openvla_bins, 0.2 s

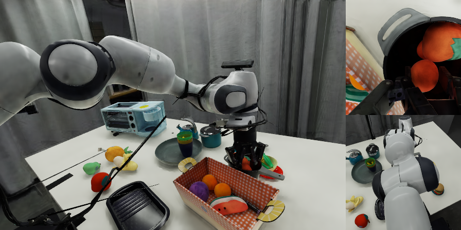R 263 195 612, 12 98 19, 99 -14 10, 44. Camera 486, -15 -94 -32

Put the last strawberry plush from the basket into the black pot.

126 121 125 128 128 128 128
